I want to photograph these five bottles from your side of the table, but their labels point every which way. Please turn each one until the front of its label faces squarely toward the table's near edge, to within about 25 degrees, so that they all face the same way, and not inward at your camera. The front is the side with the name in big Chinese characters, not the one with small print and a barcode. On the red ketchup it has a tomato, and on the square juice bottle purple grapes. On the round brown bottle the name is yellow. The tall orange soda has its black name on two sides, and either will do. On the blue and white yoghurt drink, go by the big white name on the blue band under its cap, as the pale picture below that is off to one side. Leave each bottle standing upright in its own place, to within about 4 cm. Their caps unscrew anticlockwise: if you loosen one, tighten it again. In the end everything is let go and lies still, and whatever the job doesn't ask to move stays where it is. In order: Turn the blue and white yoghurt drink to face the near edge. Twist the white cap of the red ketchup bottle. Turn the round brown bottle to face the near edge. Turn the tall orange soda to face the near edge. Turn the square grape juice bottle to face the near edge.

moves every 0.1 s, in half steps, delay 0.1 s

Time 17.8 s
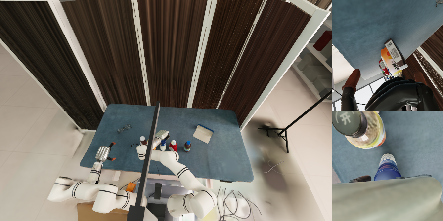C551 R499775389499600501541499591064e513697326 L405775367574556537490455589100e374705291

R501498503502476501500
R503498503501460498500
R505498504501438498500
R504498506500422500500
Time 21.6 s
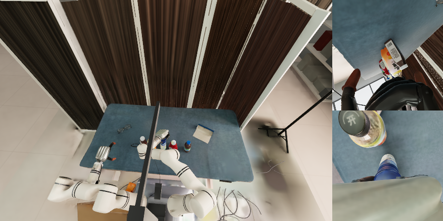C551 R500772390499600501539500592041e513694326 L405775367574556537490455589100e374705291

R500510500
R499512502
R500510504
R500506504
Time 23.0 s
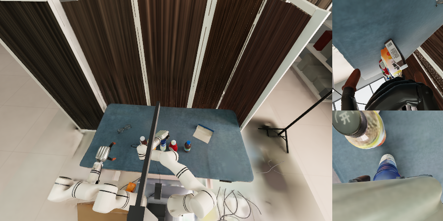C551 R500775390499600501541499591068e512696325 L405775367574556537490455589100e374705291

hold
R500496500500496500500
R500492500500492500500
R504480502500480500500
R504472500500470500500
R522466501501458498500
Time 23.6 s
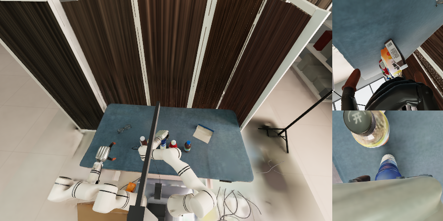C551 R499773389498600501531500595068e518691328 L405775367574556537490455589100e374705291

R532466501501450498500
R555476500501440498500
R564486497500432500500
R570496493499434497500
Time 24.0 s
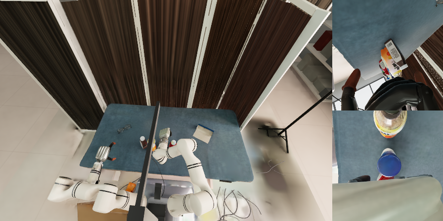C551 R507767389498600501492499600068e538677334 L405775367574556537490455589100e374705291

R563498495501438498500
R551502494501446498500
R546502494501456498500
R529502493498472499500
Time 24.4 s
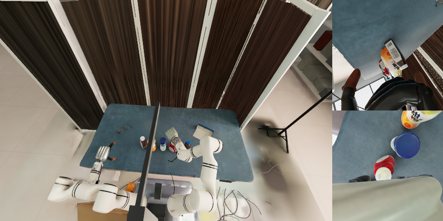C551 R518766388498600501452499588068e566671331 L405775367574556537490455589100e374705291

R521502496499484497500
R506500501500492500500
hold
hold
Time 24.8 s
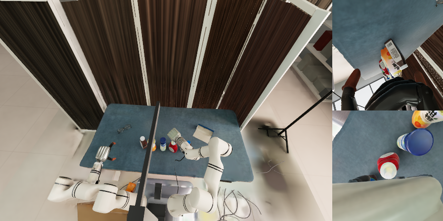C551 R522767387499600500443500582068e575671328 L405775367574556537490455589100e374705291

hold
hold
R498516499500500500496
R498530499
R499536497
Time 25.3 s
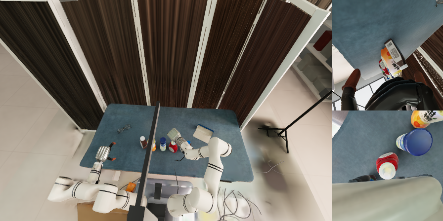C551 R521769387499600500443499582068e575673329 L405775367574556537490455589100e374705291

R503530499
R503522499
R501518498
R501516498
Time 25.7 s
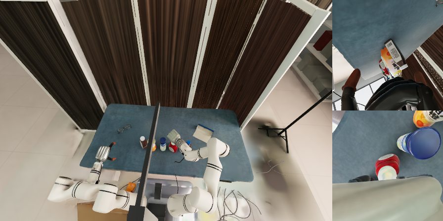C551 R521774387499600500443499582068e575678330 L405775367574556537490455589100e374705291

R501516498
R503516499
R503516499
R503514499
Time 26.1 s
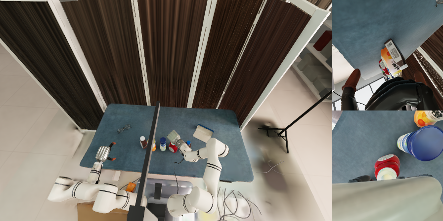C551 R521776387499600500443499582068e575680331 L405775367574556537490455589100e374705291

R501508498
R501504498
hold
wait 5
R500500500500500500460
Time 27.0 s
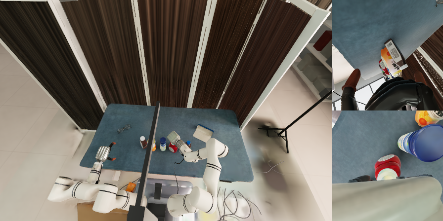C551 R521778387499600500443499582068e575681331 L405775367574556537490455589100e374705291

R500500500500500500460
R500500500500500500463
R500500500500500500466
R500500500500500500466
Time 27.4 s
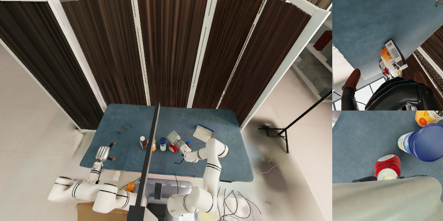C551 R521778387499600500443499582038e575681331 L405775367574556537490455589100e374705291

R500500500500500500466
R500488500
R500478500
R498480504502504501490
R499488506502508501490
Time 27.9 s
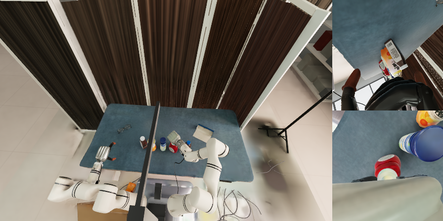C551 R522776387499600499443500582038e574679331 L405775367574556537490455589100e374705291

R498494504502524501490
R497496501502540501490
R496496500502558501490
R495494502502568501490
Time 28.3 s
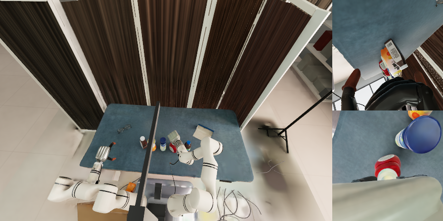C551 R522776387499600500463500593038e565680334 L405775367574556537490455589100e374705291

R495492502502570501490
R497494501502572501490
R496496500500574500490
R494498498500572500490
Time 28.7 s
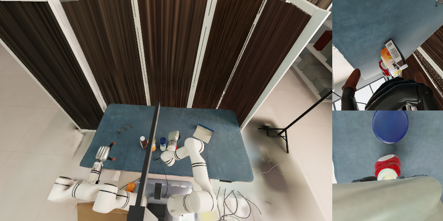C551 R522775388500600501513499599038e544687336 L405775367574556537490455589100e374705291

R494498498502568501490
R497498497500566500490
R496496498499550502490
R495498496501536503490
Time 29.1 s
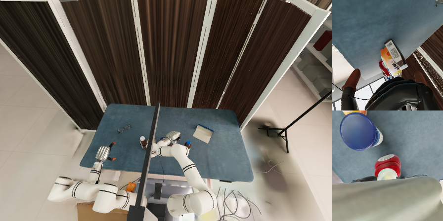C551 R522775388500600500557499582038e525696333 L405775367574556537490455589100e374705291

R498498499502522501490
R498498499502512501490
R497504501
R497508501
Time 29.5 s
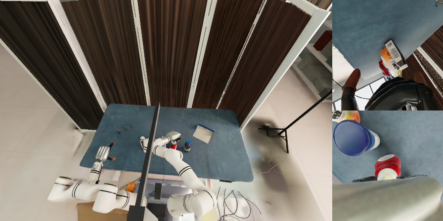C551 R521775387500600501569500573038e518701328 L405775367574556537490455589100e374705291

R499510502
R501510503
R500506504
hold
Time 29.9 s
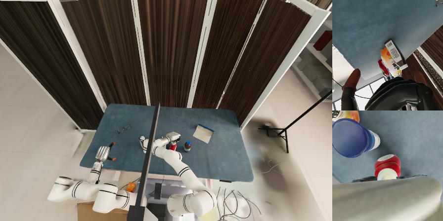C551 R521778387500600501569500573038e517703328 L405775367574556537490455589100e374705291

hold
hold
hold
R500500500500500500528
R500500500500500500528
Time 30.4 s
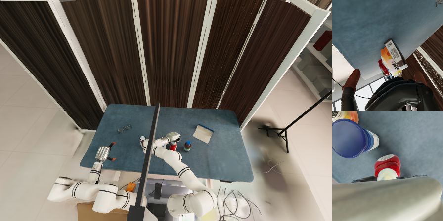C551 R521778388500600501569499573039e517703327 L405775367574556537490455589100e374705291

R500500500500500500519
R500500500500500500506
hold
hold
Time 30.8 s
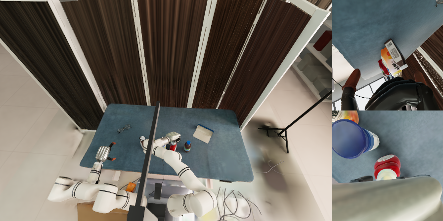C551 R521778388500600501569499573056e517703328 L405775367574556537490455589100e374705291

hold
R500500500500496500500
R500500500500492500500
R502498501500482500500
R504498502501474498500
R506498501499458497500
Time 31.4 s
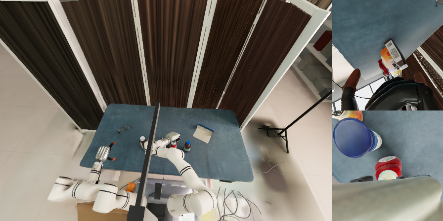C551 R520778387499600501562500579056e522700331 L405775367574556537490455589100e374705291

R504498500501446498500
R506498501500434500500
R506498501498426499500
R509498499501422498500
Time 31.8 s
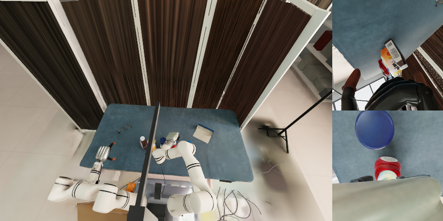C551 R520778387499600501524499597056e539692336 L405775367574556537490455589100e374705291

R507500499500420500500
R506502496498430499500
R507502494498442499500
R504504491498460499500
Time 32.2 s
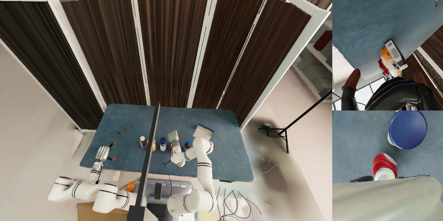C551 R521777388499600501472499596056e559684336 L405775367574556537490455589100e374705291

R506504492498476499500
R501502492497490501500
R503502493
R501502494
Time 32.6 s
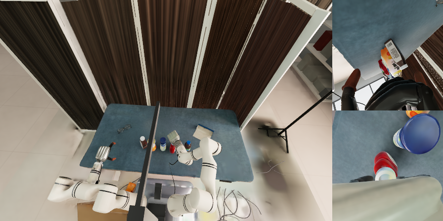C551 R522778388499600501458499591056e567682334 L405775367574556537490455589100e374705291

R501504494
R501504492
R501502494
hold
hold
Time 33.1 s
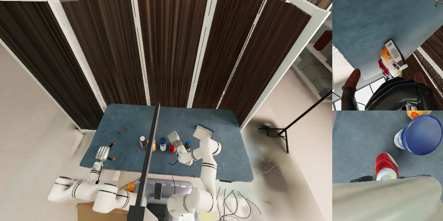C551 R521778387499600500458499591056e567682334 L405775367574556537490455589100e374705291

hold
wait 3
R500500500500500500460
R500500500500500500460
R500500500500500500467
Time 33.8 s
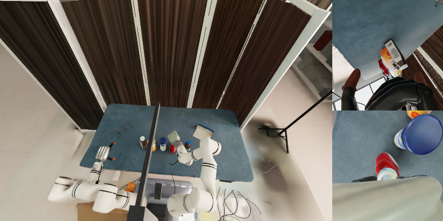C551 R522778387499600500458500591038e567682334 L405775367574556537490455589100e374705291

R500500500500500500467
R500500500500500500467
R500488500
R500476500
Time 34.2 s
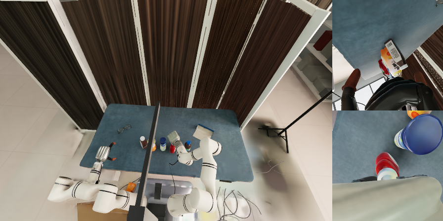C551 R522778387499600499458500591038e567682334 L405775367574556537490455589100e374705291

R498478504503504499490
R497488507504508500490
R494494504502526501490
R495496502502544501490
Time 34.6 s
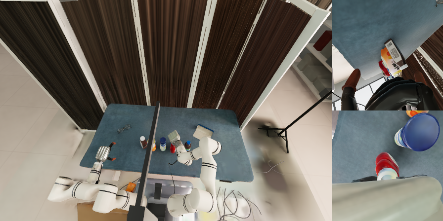C551 R523776387500600499464500593038e564680334 L405775367574556537490455589100e374705291

R492494503502560501490
R496494505502572501490
R495496502502576501490
R494498498502576501490
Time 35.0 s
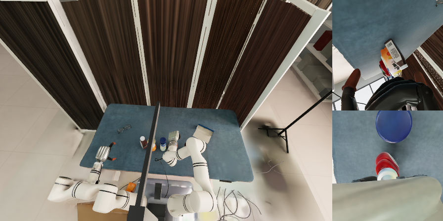C551 R522775388499600500509500600038e546686336 L405775367574556537490455589100e374705291

R495498496500574500490
R494498498500572500490
R494498498502554501490
R496502494501538503490
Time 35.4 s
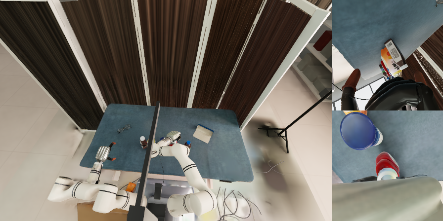C551 R522775388500600501556499583038e526696333 L405775367574556537490455589100e374705291

R499500497500524500490
R497498501502514501490
R497504501
R499508502
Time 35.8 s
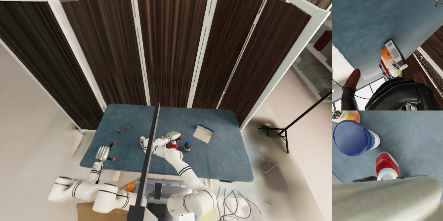C551 R521775387500600501569500573038e518701328 L405775367574556537490455589100e374705291

R502510501
R501510503
R503506503
R503502503
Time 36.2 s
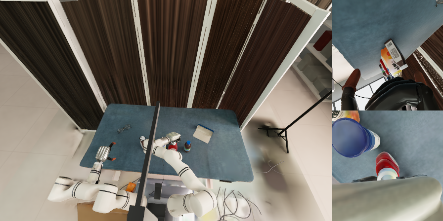C551 R521778387499600501569500573038e517703328 L405775367574556537490455589100e374705291

hold
hold
hold
R501500503501500498533
R502500501501500498533
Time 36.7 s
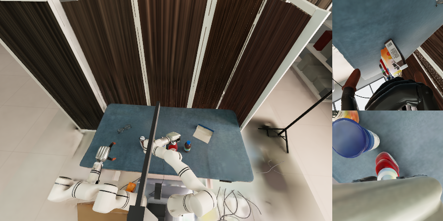C551 R521778387500600501569499573038e517703327 L405775367574556537490455589100e374705291

R498500499500500500524
R500498500500500500506
hold
hold
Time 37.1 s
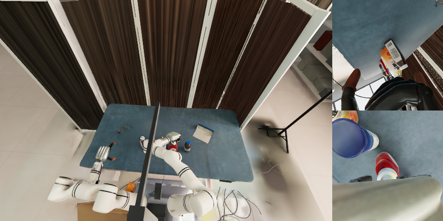C551 R521778388500600502569499573060e517703327 L405775367574556537490455589100e374705291

hold
R498488499496500498500
R498476499495500496500
R502458501496500494500
R507448499492500492500
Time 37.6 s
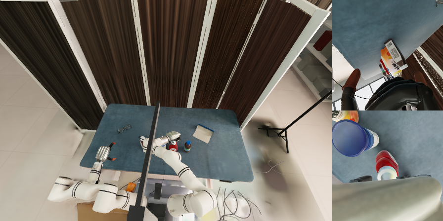C551 R522774388503600499568499573061e516702327 L405775367574556537490455589100e374705291

R530456500491500492500
R550470500491502492500
R584488497487502486500
R607500500486500481500
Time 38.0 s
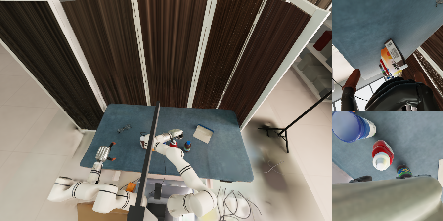C551 R529767387510599491568500573061e521697330 L405775367574556537490455589100e374705291

R606512498486500483500
R592516498487500486500
R563514501491500490500
R539508501494500493500
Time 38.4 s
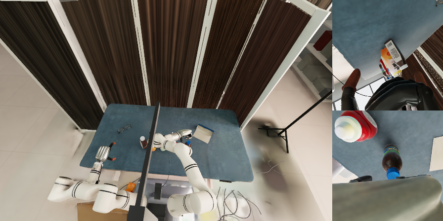C551 R549769387521596482568499573061e532698335 L405775367574556537490455589100e374705291

R517504501
R506500501
hold
hold
